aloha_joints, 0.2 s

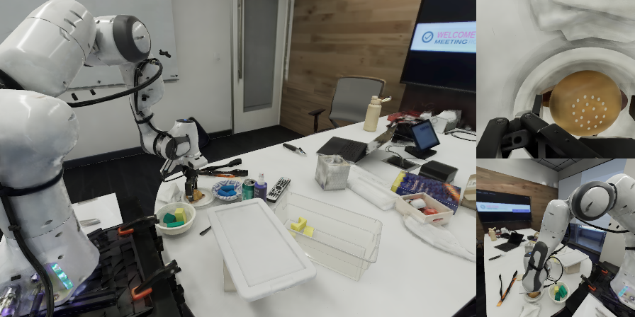R joints 50 56 -7 -111 22 165 56, 434 362 21, 0 0 -100, 54 84 0, 88. Camera 138 -520 655, 46 77 -45, 86 -51 0
[0.869, 0.978, -0.124, -1.939, 0.377, 2.887, 0.980, 1.00]

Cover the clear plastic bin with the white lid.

[0.872, 0.948, -0.130, -1.962, 0.375, 2.879, 0.979, 1.00]
